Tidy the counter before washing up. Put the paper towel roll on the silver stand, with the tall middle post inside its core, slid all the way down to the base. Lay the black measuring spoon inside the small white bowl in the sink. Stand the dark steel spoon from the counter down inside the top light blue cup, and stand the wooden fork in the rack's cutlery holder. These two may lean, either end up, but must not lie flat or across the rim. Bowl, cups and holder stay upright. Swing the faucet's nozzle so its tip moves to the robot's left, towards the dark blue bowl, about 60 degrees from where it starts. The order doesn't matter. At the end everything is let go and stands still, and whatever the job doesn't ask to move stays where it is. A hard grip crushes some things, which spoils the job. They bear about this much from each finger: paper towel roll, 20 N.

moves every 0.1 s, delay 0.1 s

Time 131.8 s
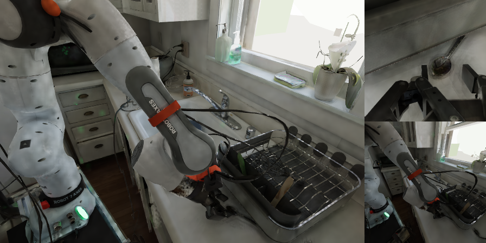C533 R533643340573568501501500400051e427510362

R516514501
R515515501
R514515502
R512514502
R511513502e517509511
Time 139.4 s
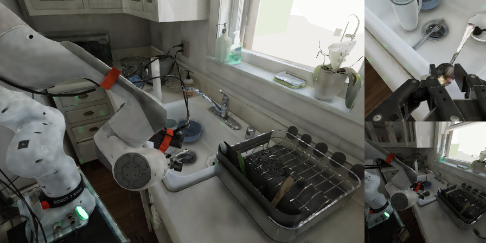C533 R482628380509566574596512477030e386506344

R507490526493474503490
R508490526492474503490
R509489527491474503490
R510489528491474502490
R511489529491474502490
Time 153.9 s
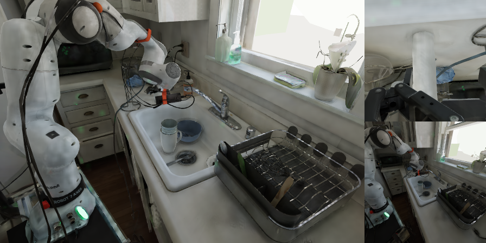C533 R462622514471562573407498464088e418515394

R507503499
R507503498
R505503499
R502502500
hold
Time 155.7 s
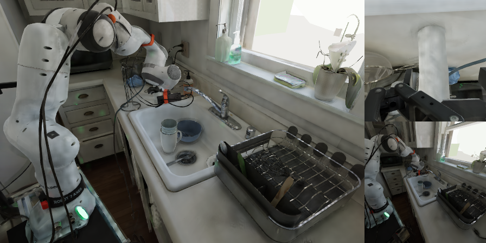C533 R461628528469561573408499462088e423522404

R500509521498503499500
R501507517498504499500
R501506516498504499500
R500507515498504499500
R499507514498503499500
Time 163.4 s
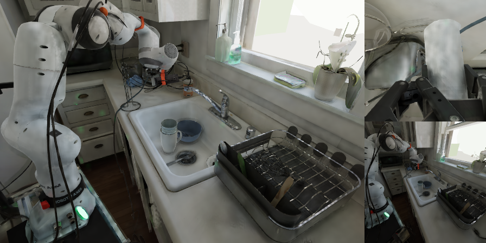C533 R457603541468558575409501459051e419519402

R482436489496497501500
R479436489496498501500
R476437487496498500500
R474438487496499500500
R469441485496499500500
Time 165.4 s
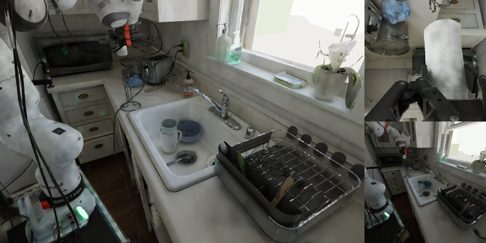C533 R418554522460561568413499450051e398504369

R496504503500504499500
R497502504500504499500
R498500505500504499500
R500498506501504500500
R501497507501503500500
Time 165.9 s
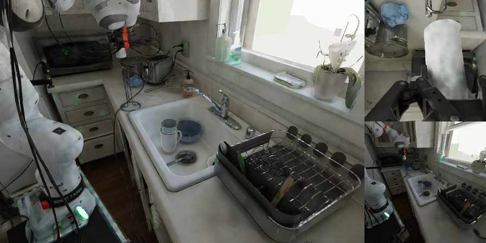C533 R416556521461562568413499450051e397504368

R501497507501503500500
R502497508501503500500
R501497507500503500500
R500498506
R500499504
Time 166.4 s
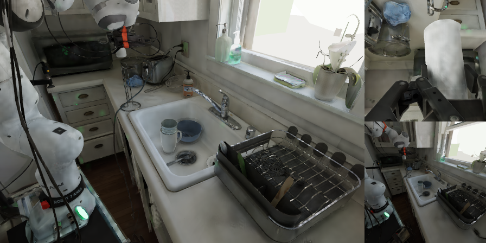C533 R416555522462561569412500452051e397504368

R501500503
R502500503
R502500502
R502500502
R502501502
R502501502
R502501502
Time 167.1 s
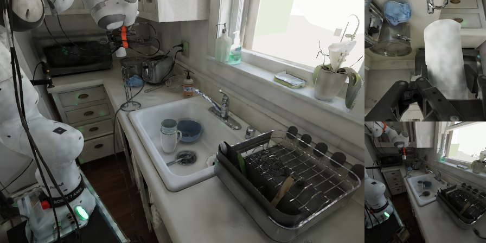C533 R416555523463561570412499453051e397504368

R501501502
hold
hold
hold
hold
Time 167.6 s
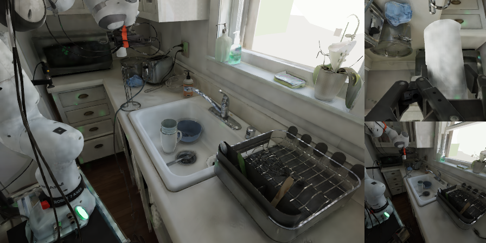C533 R416555523463562569412499453051e397504369

hold
R499507500
R499513501
R499521501
R500527500
R500531500
R499531501
R498537501503500499500
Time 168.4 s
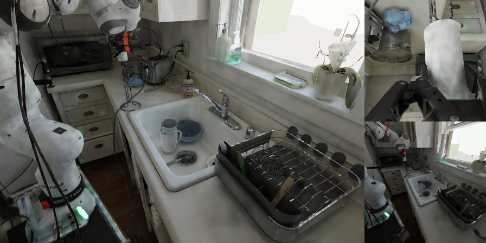C533 R417562524463563568412498453051e398505371

R498543501503500499500
R498546500503500499500
R498549499503499499500
R498550498503499499500
R499550498
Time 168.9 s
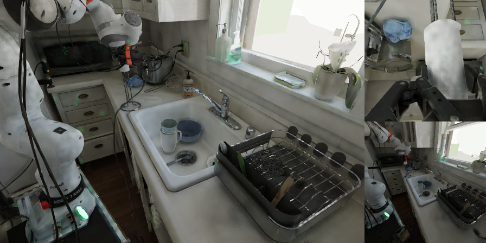C533 R416578525462563568412498453051e400505376

R499538498
R499539498
R499540498
R499546498
R499538497
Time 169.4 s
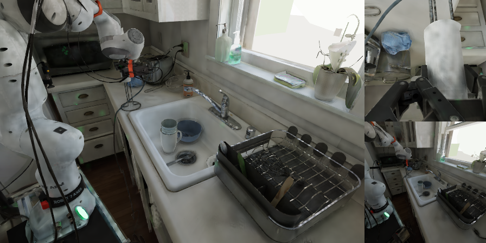C533 R416593525462562568412498453051e402507382

R499541497
R499542497
R499547497
R500539497
R500540497
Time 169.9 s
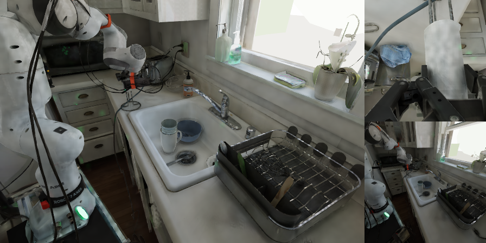C533 R416608525461562568412498452051e404509389

R500536497
R500533497502501498500
R500530497
R500526497
R501520498502501498500
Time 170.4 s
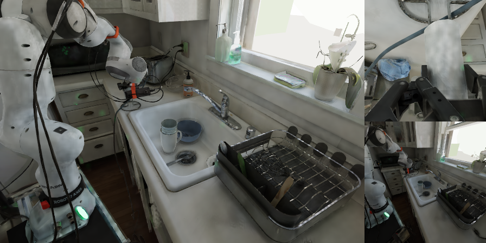C533 R416621524461562568412497452051e406512395

R501515497502501498500
R501512497502501498500
R501511497502501497500
R502511497502501497500
R502511496502501498500
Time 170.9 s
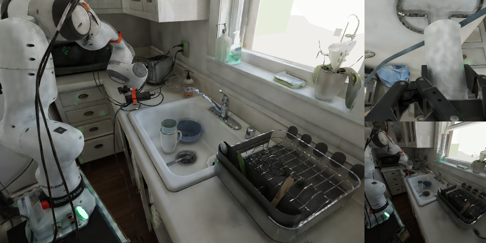C533 R415626524461562568412497452051e407514398

R501511496502501498500
R502509496
R502506496
R502503497
R502501497
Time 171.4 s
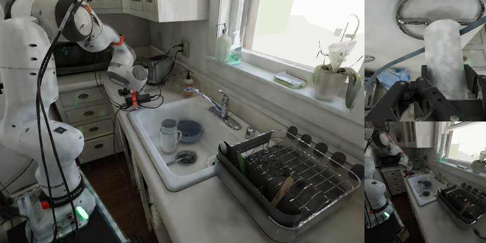C533 R415629524461562568412497452051e408514399

R502501497502501498500
R502501497
R501502496
R500501496
R499500497
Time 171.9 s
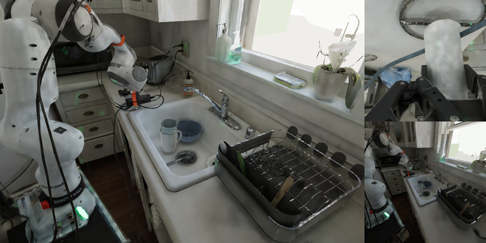C533 R416630523462561570412500453051e408515399

R499499498
R499498499
R499498499
R499498499
R499498499
R499498499
R499498499
R499498499
R499498499
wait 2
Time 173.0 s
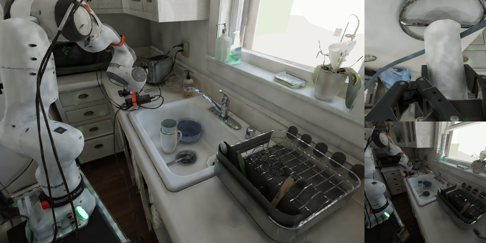C533 R416630523463561570412500453051e408514399

hold
hold
hold
R500501500499500500527
R500501500499500500527
R500501500499500500525
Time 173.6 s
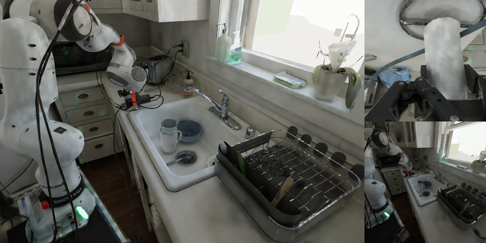C533 R416629523463561570412500453057e407514398

R500501500499500500516
R501501500499500500508
hold
hold
hold
hold
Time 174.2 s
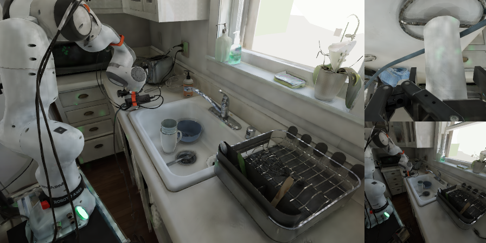C533 R416630523463561570412500453078e407514398

hold
hold
hold
R508490486
R516481472
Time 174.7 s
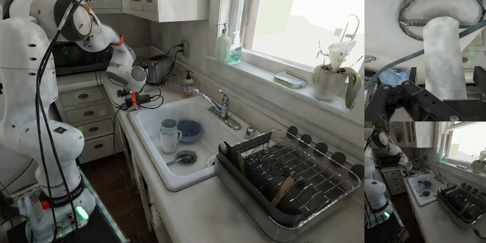C533 R416630522463562569412500453078e407514397

R520469459
R521460451
R516452448502499502500
R511448448502498503500
R508447450502498503500
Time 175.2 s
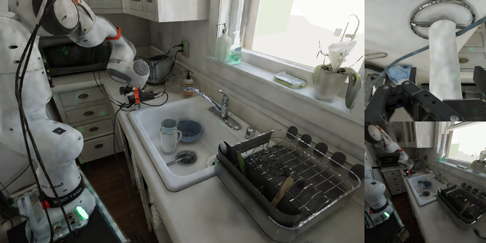C533 R424620511465564569411501454078e405509386

R507446452501499503500
R502461464501499503500
R497477475501499503500
R494491485501498503500
R494500491500498503500
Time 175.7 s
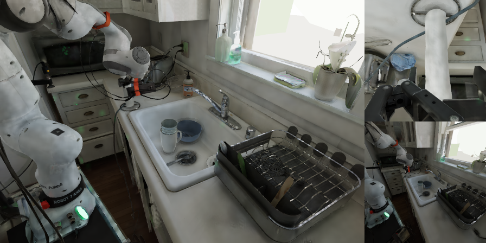C533 R428604499466563570411502455078e399504368

R495502494500498503500
R496501496500498503500
R498499497
R500498499
R501498499
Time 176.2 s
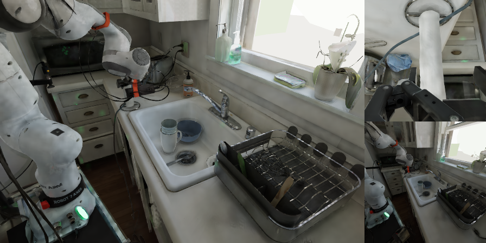C533 R426605498464562569411500454078e398504367

hold
hold
hold
hold
hold
hold
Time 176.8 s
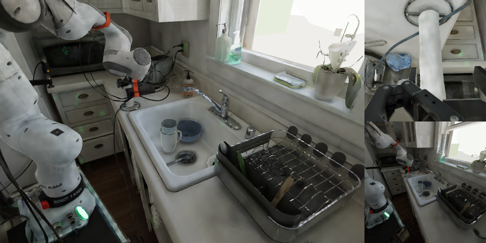C533 R427604497463562569411499454078e398504367

hold
hold
hold
hold
hold
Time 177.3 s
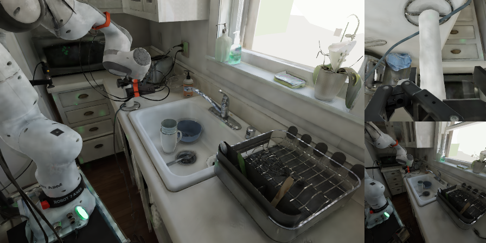C533 R427604497463562569411499454078e398504367

hold
hold
hold
hold
hold
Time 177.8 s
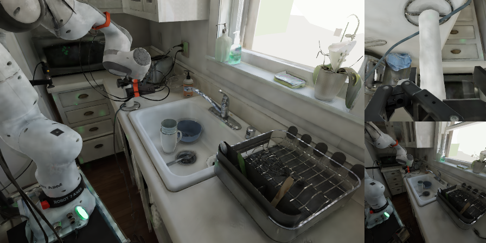C533 R427604497463562569411499454078e398504367

hold
hold
hold
hold
hold
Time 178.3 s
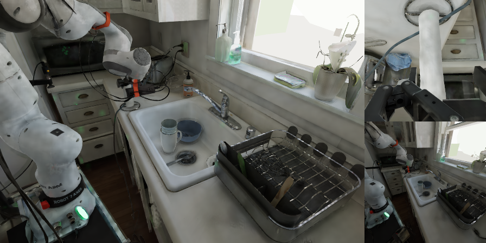C533 R427604497463562569411499454078e398504367

done
